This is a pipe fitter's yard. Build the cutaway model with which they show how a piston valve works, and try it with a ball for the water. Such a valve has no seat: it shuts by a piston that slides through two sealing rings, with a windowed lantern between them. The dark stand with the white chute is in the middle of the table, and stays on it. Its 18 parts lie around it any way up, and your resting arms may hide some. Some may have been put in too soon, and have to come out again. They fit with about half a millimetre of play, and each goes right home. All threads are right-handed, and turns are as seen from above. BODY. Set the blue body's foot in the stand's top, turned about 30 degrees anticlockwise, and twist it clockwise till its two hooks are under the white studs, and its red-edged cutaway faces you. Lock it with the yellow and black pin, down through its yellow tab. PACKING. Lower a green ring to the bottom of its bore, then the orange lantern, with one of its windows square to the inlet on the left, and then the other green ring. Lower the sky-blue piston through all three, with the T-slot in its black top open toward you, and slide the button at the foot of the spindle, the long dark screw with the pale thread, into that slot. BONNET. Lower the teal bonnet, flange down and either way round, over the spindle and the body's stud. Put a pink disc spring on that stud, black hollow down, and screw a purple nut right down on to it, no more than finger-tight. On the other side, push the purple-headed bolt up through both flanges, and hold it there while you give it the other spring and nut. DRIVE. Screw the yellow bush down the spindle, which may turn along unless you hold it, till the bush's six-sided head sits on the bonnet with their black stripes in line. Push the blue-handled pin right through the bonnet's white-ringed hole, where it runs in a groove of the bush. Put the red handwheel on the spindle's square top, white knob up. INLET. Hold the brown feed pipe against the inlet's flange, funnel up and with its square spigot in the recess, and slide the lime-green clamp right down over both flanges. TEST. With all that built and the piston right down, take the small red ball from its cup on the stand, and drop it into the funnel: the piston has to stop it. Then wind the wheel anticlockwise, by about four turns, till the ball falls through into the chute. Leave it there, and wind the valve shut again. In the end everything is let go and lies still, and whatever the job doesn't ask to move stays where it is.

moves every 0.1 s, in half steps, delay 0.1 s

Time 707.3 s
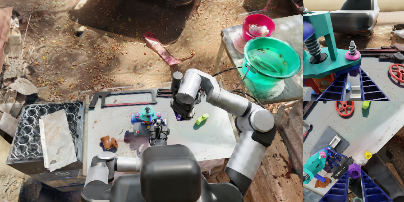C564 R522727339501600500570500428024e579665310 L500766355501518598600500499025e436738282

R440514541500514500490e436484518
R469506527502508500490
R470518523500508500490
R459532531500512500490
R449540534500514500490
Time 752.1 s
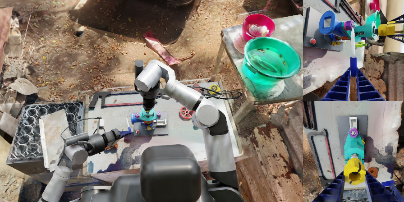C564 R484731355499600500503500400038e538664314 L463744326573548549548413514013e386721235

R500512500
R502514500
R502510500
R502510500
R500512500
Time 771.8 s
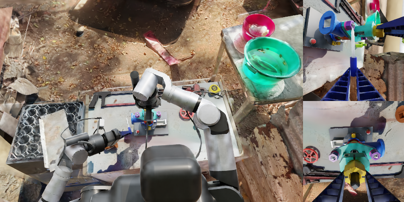C564 R484738354499600499400499497040e540667315 L463744326573548549548413514013e386721235

R500500500500500500510
hold
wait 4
R500500500502456500500
R500500500502414500500
R500502500500404500500
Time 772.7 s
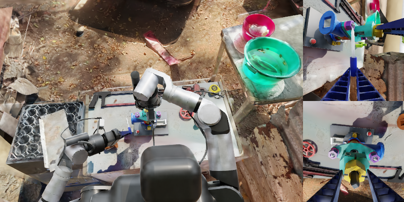C564 R484738354499600500406499465050e541668315 L463744326573548549548413514013e386721235

R500502500500404500500
R502502500500404500500
R502502500500404500500
R500502500500404500500
R500502500500404500500
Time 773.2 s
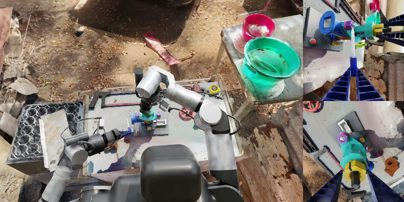C564 R484738355499600500472500404050e541670316 L463744326573548549548413514013e386721235

R500500500500404500500
R500500500500404500500
R500500498500404500500
R500500500500404500500
R500500502500404500500
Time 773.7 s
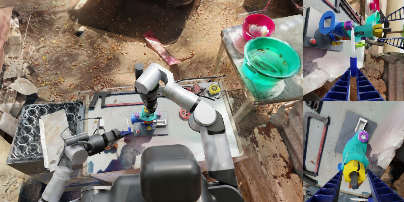C564 R484738354499600500561500420050e535671315 L463744326573548549548413514013e386721235

R500500500500404500500
R500498500500404500500
R498498500500404500500
R500498500502404500500
R500498500502404500500
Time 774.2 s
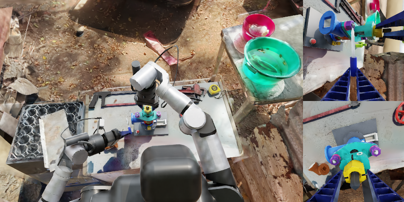C564 R484738354499600500600501501050e527672312 L463744326573548549548413514013e386721235

R500498500500404500500
R500500500500402500500
R502500500502404498500
R502500498502402498500
R502500498502402500500
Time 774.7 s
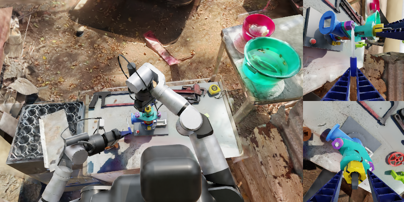C564 R484738354499600500559501580050e525671311 L463744326573548549548413514013e386721235

R502502500500402500500
R500502500500400500500
R500502498502402500500
R502502498502404500500
R500502498500402500500
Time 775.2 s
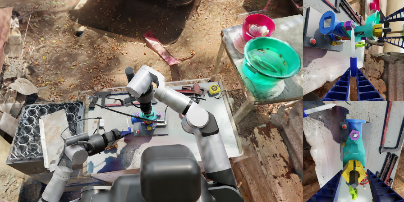C564 R484738354499600500471500596050e531671313 L463744326573548549548413514013e386721235

R500502500500444500500
R500502500500488500500
hold
hold
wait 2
R500504498500500500476
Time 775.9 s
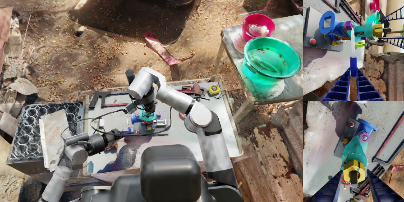C564 R484738355499600499449500586050e533671314 L463744326573548549548413514013e386721235

R500506498500500500476
R500502500500500500486
R502502500500500500489
R502502500500542500489
R500502500500584500489
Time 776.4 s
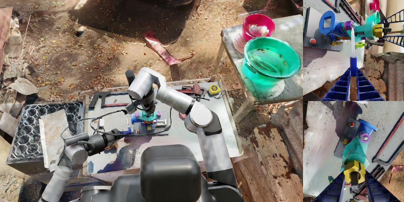C564 R484738355498600500461500592038e532671314 L463744326573548549548413514013e386721235

R500502500498598498490
R502502500498598498490
R502502500498600498490
R502502500498598500490
R502502500500598500490
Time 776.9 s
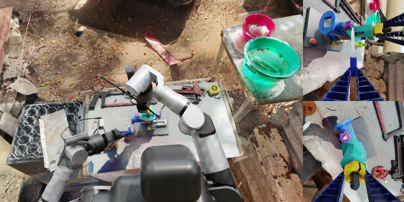C564 R484738355499600499551501586038e526671312 L463744326573548549548413514013e386721235

R500502500500598498490
R500502500498598500490
R500502500498598500490
R500502500498596500490
R500502500498596500490
